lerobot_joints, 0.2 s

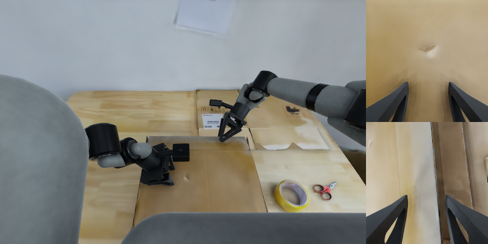R joints -53 24 -59 -59 18 34 -91, 473 -84 125, -54 53 -66, 74 -9 -67, 45. L joints -39 76 -72 -136 13 27 -34, 320 91 135, 1 -50 -86, -100 0 -1, 46. Torso joints 660. Base. Camera 66 62 632, 69 -1 -72, 0 -100 1
{"right_j1.pos": -53.0, "right_j2.pos": 23.6, "right_j3.pos": -58.8, "right_j4.pos": -59.5, "right_j5.pos": 18.1, "right_j6.pos": 34.4, "right_j7.pos": -91.0, "right_grip.pos": 50, "left_j1.pos": -39.3, "left_j2.pos": 76.2, "left_j3.pos": -71.7, "left_j4.pos": -136.4, "left_j5.pos": 12.8, "left_j6.pos": 27.5, "left_j7.pos": -33.6, "left_grip.pos": 51, "t1.pos": 660.4, "forward.pos": 0.0, "left.pos": 0.0, "turn_left.pos": 0.0}

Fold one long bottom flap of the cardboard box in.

{"right_j1.pos": -54.5, "right_j2.pos": 25.6, "right_j3.pos": -64.0, "right_j4.pos": -61.7, "right_j5.pos": 24.1, "right_j6.pos": 35.0, "right_j7.pos": -89.5, "right_grip.pos": 51, "left_j1.pos": -39.0, "left_j2.pos": 76.2, "left_j3.pos": -71.6, "left_j4.pos": -136.4, "left_j5.pos": 12.9, "left_j6.pos": 27.2, "left_j7.pos": -33.8, "left_grip.pos": 51, "t1.pos": 660.4, "forward.pos": 0.0, "left.pos": -0.1, "turn_left.pos": 0.0}
